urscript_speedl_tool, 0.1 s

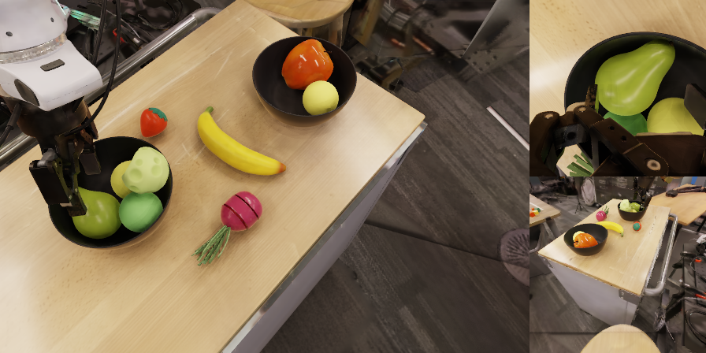R -244 487 228, 3 92 -38, -9 38 92, 79. Camera 553, 0 89 46, 100 0 0

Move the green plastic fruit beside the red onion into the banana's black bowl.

speedl(in_tool([-0.001, 0.001, 0.050, 0.00, 0.00, 0.00]), a=5)
rq_move(24)
